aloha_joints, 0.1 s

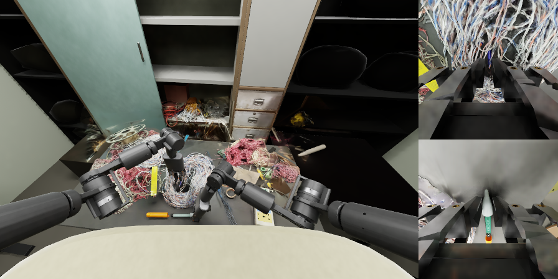R joints -51 107 34 -54 32 76 145, 386 73 21, 1 28 -96, -100 2 0, 18. L joints -135 -101 144 -50 -30 88 -43, 571 177 67, 0 -1 -100, -8 -100 1, 13. Torso joints 185. Base. Camera 115 -1 800, 73 0 -68, 0 -100 0
[-2.359, -1.769, 2.516, -0.880, -0.521, 1.534, -0.746, 0.16, -0.898, 1.866, 0.585, -0.947, 0.561, 1.333, 2.529, 0.23, 0.185, 0.000, 0.000, 0.000]

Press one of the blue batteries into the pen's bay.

[-2.357, -1.779, 2.516, -0.851, -0.515, 1.511, -0.747, 0.30, -0.898, 1.866, 0.585, -0.947, 0.561, 1.333, 2.529, 0.00, 0.185, 0.000, 0.000, 0.000]
